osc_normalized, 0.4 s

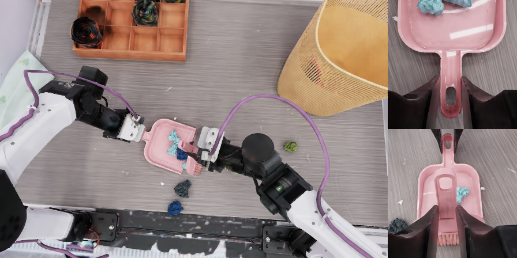R 224 11 139, 22 92 -33, 97 -23 -1, 22. L 267 171 49, -17 -69 -70, -97 24 0, 25. Camera 161 -1 751, 18 1 -98, 7 -100 0

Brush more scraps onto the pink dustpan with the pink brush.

[0.008, 0.087, -0.007, -0.019, 0.026, 0.004, 1.00, 0.000, 0.000, 0.000, 0.000, 0.000, 0.000, 1.00]
